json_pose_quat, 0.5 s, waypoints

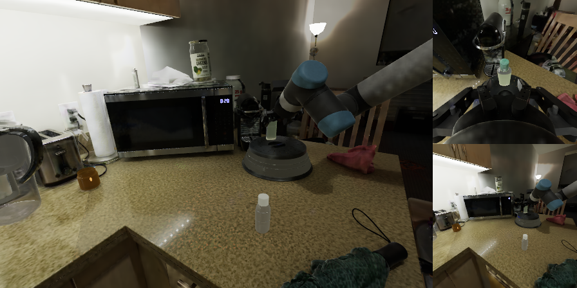R 593 -129 166, 49 -59 -64, -77 -64 0, 65. Camera 328 627 390, 54 -76 -36, -82 -57 -5
{"arm": {"position": [0.593, -0.129, 0.166], "rotation": [0.180, 0.821, -0.382, 0.384], "gripper": 0.065}}

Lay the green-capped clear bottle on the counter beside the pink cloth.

{"arm": {"position": [0.617, -0.156, 0.138], "rotation": [0.183, 0.817, -0.393, 0.381], "gripper": 0.025}}
